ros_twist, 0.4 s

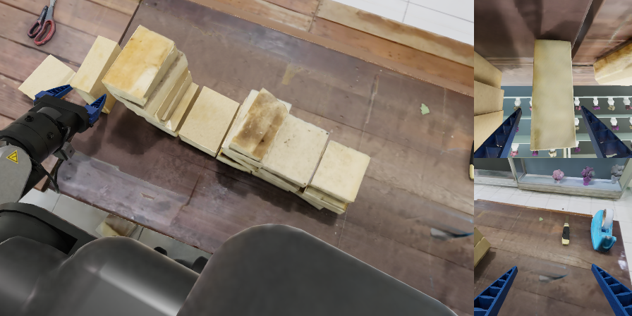R 341 -418 247, 77 30 -57, 36 -93 0, 101. L 280 501 100, 79 10 -60, -15 99 -3, 76. Camera 123 33 885, 22 12 -97, 46 -89 0

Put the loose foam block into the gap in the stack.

right_twist: {linear: {x: 0.000, y: 0.000, z: 0.000}, angular: {x: 0.00, y: 0.00, z: 0.00}}
right_gripper: {position: 0.101}
left_twist: {linear: {x: -0.087, y: 0.040, z: 0.069}, angular: {x: 0.03, y: 0.19, z: -0.11}}
left_gripper: {position: 0.094}
